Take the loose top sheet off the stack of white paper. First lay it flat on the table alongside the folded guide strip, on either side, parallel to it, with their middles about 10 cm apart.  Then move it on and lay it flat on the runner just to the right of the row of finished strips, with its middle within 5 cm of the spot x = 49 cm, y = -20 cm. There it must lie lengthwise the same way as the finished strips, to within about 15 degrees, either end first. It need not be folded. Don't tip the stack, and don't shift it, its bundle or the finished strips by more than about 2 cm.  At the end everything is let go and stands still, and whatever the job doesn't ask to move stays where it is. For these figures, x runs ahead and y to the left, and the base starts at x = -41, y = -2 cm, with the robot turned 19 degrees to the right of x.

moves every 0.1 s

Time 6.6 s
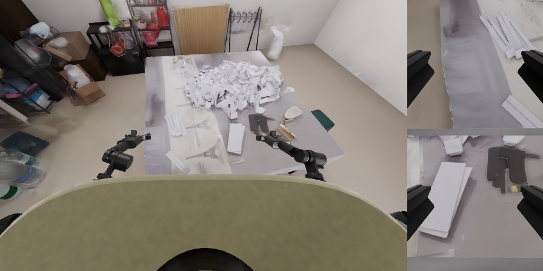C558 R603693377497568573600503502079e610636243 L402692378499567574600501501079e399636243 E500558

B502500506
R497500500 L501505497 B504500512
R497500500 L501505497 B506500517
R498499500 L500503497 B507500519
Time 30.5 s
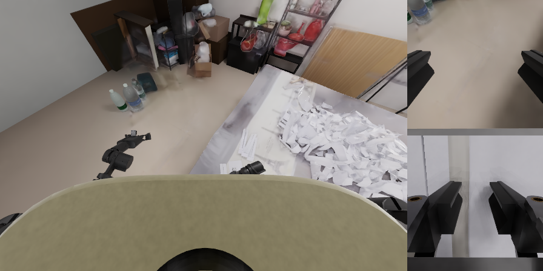C558 R553759320499598520600500504029e585633254 L399693374498567574600500502079e397637238 E500558

R500492500
R500484500
R500489499
R501498498
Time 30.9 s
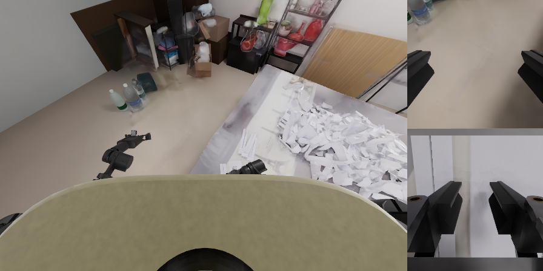C558 R553754321499598520600500504029e586634252 L399693374498567574600500502079e397637238 E500558

hold
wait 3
R500502500
R500503500
R500503500499501500500
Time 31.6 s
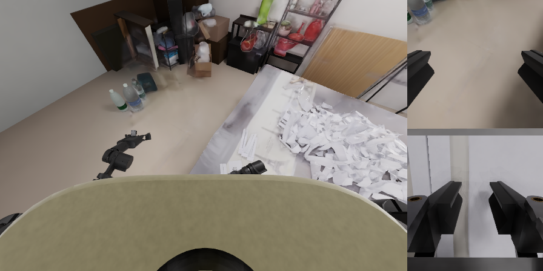C558 R553756319499598519600500504029e586634252 L399693374498567574600500502079e397637238 E500558

R499504500
R499504501
R500503501
R500503500500501499500
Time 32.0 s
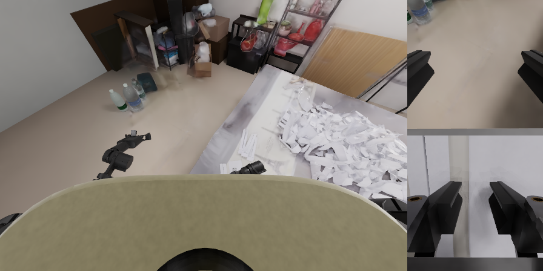C558 R553758319500598518600500503029e585633253 L399693374498567574600500502079e397637238 E500558

R500504500
R499504501
R500503500
R500502500
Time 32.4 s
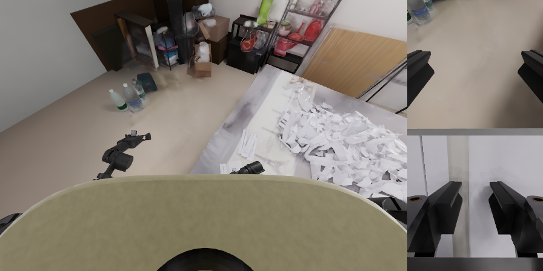C558 R553759319500598518600499502029e584633255 L399693374498567574600500502079e397637238 E500558

R500503500
R500503501
R500502501
R500502500
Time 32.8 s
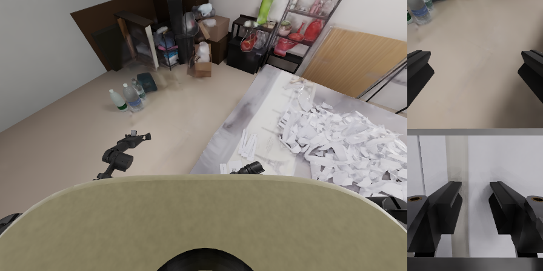C558 R553760319500598518600499502029e584632255 L399693374498567574600500502079e397637238 E500558

R500502500
R500502500
R500500500
R500500500
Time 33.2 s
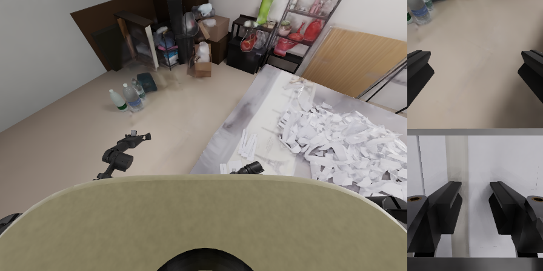C558 R553760319500598518600499502029e583632256 L399693374498567574600500502079e397637238 E500558

hold
hold
R500499500500500500495
R500498500500500500495
